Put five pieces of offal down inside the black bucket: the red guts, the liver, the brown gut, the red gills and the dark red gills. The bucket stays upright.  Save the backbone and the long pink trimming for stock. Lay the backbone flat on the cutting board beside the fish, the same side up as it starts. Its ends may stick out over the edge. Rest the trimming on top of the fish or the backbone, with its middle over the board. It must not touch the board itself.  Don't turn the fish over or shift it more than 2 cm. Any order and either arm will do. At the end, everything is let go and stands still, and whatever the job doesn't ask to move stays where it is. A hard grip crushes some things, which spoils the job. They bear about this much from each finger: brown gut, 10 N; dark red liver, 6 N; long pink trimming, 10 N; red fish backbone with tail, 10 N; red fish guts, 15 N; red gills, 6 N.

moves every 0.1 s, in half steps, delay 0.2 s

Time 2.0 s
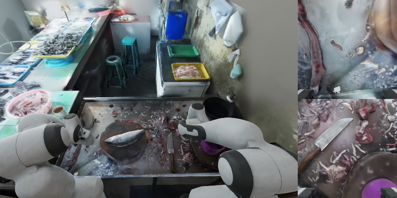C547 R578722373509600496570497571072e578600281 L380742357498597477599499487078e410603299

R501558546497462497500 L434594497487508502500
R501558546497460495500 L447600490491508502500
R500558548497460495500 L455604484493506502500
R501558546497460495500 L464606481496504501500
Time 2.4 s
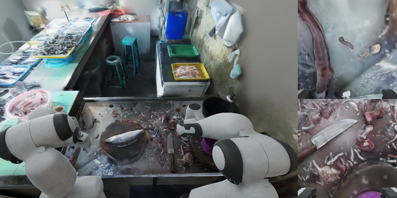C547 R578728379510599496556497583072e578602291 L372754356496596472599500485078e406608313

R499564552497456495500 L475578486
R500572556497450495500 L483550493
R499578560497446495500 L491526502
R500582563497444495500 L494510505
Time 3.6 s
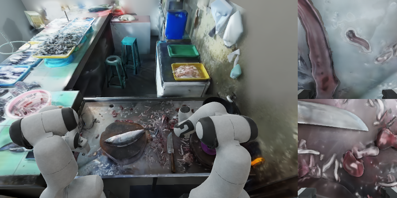C547 R578754397517599501491500600072e577617321 L367767353495595470599500483078e401617325

R507552519502492499500
R507548517502494499500
R509542513
R507538512
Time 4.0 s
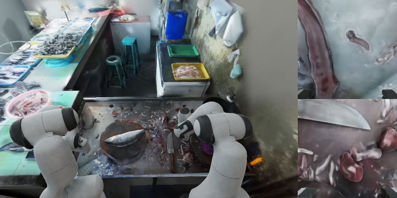C547 R578760398517599501488501599072e577621325 L367767354495595470599500483078e401617326

R505534512
R505534512
R505532512
R505528510
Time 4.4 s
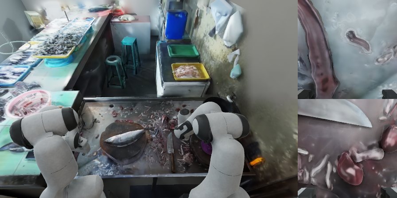C547 R579763399517599501487501599072e577623328 L367767354495595470599500483078e401617326

R504522507
R502518507
R502514507
R502514507
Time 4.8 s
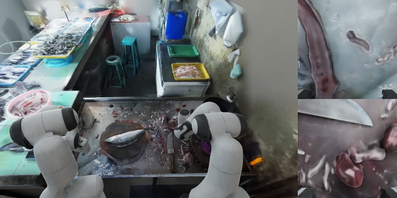C547 R579765399516599501487501599072e577624329 L367767354495595470599500483078e401617326

R502514507
R501514504
R499510502
R498506501
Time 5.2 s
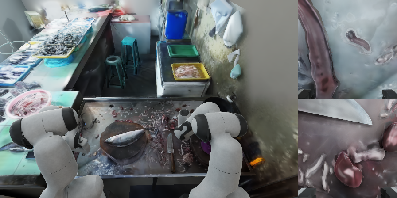C547 R580766400517599502486500599072e577625330 L367767354495595470599500483078e401617326

hold
hold
R502496501
R502496499
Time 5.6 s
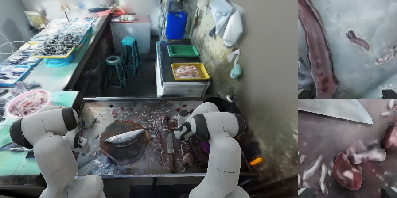C547 R579767400517598503486500599072e576626331 L367767354495595470599500483078e401617326

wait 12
R497498497502492494495 L488512498500498500500
R493498494504484487495 L473526498500496500500
R490500493506476479500 L463538497500494500500
R484502491507476477500 L459548498500492500500
R482502490508476480500 L462550501499494502500
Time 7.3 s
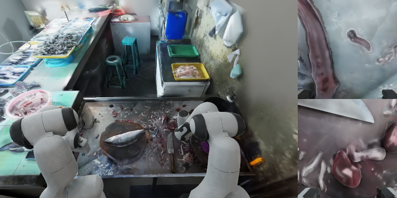C547 R580766401522597505480499598064e573626330 L366768353496595470599499485078e400618327

R487504494506484487500 L474542505
R491506495507484485500 L485538508
R495508496507482483500 L491536508
R493510496508480481500 L493534508
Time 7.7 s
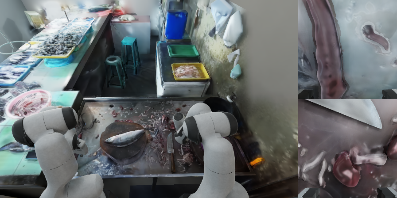C547 R577766399530595511469499595064e566626329 L361773352496595469599500487078e398622330

R490512497505484485500 L494530507
R489516497506480481500 L492528506
R488516498509474476500 L494528505
R492516500508478480500 L494524505
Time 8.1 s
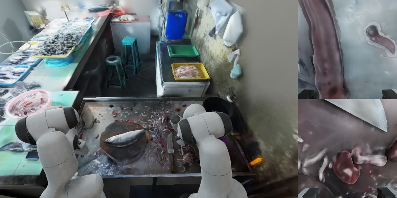C547 R576765399537591518459499591064e559626328 L361776353496595469599500487078e397624332

R494516500506486487500 L494524505
R497516503502494494500 L494522505
R505514506 L494520507
R507510506 L496516505
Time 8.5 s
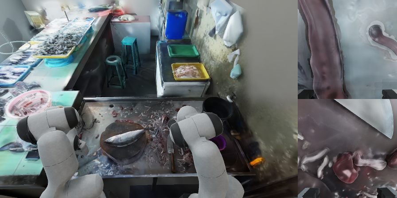C547 R574766398543587524451500587064e552628326 L361777352496595469599500487078e396625334

R506510508 L496514505
R502510507 L496512505
R498510506 L496512505
R496506507 L497510503
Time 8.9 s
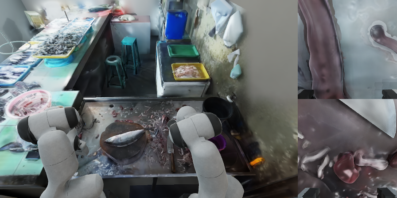C547 R576766398543587524451500587064e551629327 L361778353496595469599500487078e396626334

R496504507 L497508503
R498500506 L498506501
hold
hold
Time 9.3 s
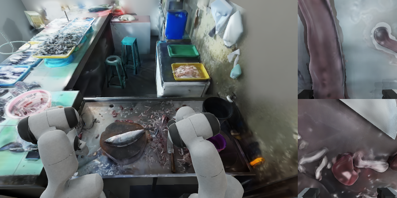C547 R575767398543587524450500587064e550630327 L360779353496595470599500487078e395627335

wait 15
R504504499
R508508500
R511512503
R515516505
R517520507
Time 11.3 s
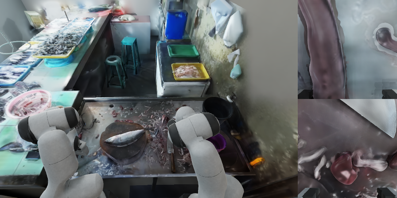C547 R576767399543587524451500587064e550630328 L360780353496595470599500487078e395628335

R516522509
R513522512
R512524514
R514524517
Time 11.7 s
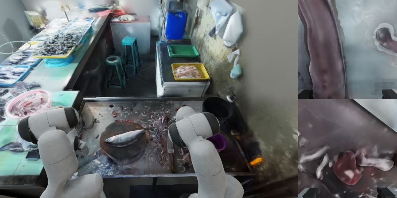C547 R578769398544587523452501588064e551631329 L360780353496595470599500487078e395628335

R513526519
R513526519
R513526519
R513526519
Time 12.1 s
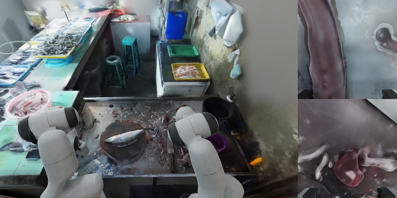C547 R579771399544587523452501588064e551633330 L360780353496595470599500487078e395627335

R513526519
R511528518
R510530516
R506532514
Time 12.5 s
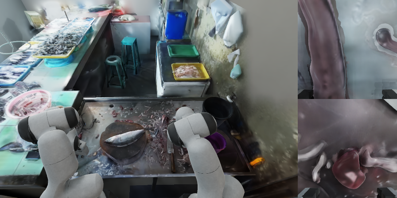C547 R581773400544587523452501588064e550635332 L360780353496595470599500487078e395627335

R504528514
R504528514
R502526513
R503524511
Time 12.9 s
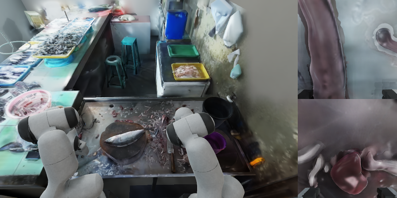C547 R581776400544587523452501588064e550638333 L360780353496595470599500487078e395627335

R503524511
R503520511502494499500
R503518511502494499500
R501518511
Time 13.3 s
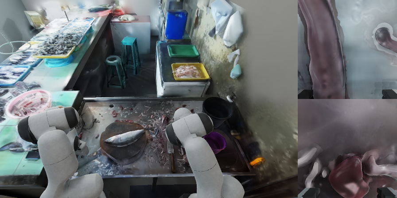C547 R582778400543587523452501588064e549640334 L360780353496595470599500487078e395627335

R499516510
R498516512
R499516510
R499516510
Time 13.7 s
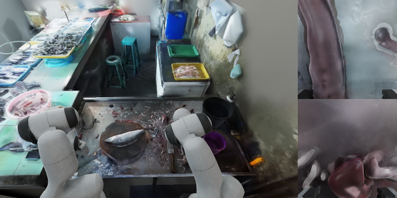C547 R582779400544587523452500588064e548641335 L360780353496595470599500487078e395627335

R499516510
R499516510
R499516510
R499516510
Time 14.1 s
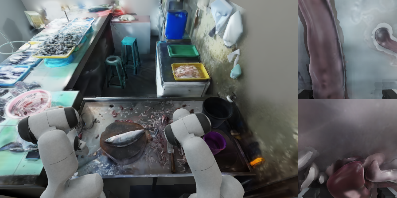C547 R582780400544587523452500588064e548642335 L360780353496595470599500487078e395627335

R499516510
R499518510
R499518510
R500520508
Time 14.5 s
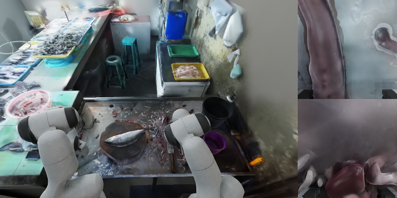C547 R582781400544587523452500588064e548643336 L360780353496595470599500487078e395627335

R500524508
R500526508
R500500500500500500500
hold
hold
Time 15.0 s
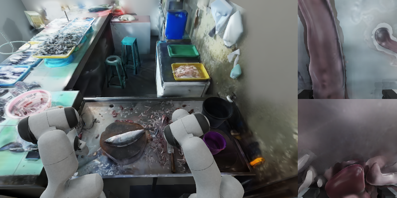C547 R582781400544587524452500588064e547643335 L360780353496595470599500487078e395627335

hold
R500498500
hold
hold
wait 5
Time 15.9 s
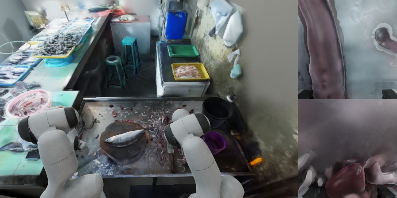C547 R582781400543587524452500588064e548643336 L360780353496595470599500487078e395627335

hold
hold
L500502500
hold
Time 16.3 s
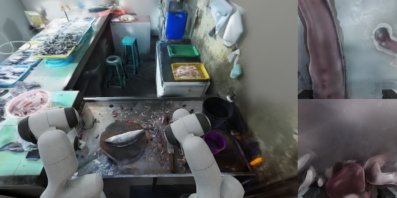C547 R582781400543587523452500588064e548643336 L360780353496595470599500487078e395627335

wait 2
L499514496
L500518494
L500520494
L500522494
L497522495
L497522497
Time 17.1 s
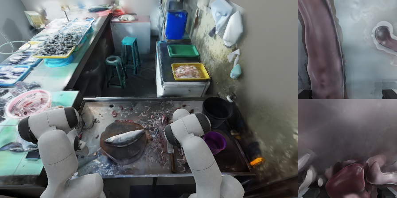C547 R582781400544587523452500588064e548642336 L361780353496595469599500487078e395628335

L497520497
L497522497
L497522495
L497522495
L501524496
L505524497
L515524500
L520524502
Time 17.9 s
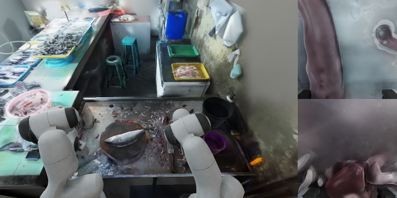C547 R582781400544587523452500588064e548642336 L361781353496595469599500487078e395628336

L526524504
L525524501
L527524502
L530524503
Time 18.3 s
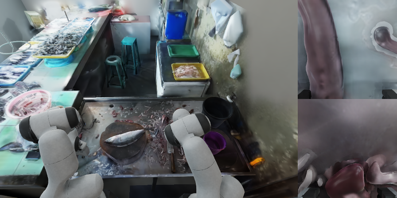C547 R582781400544587523452500588064e548642336 L362781353496595469599501488078e395628336

L532524503
L534522504
L530522503
L527522502
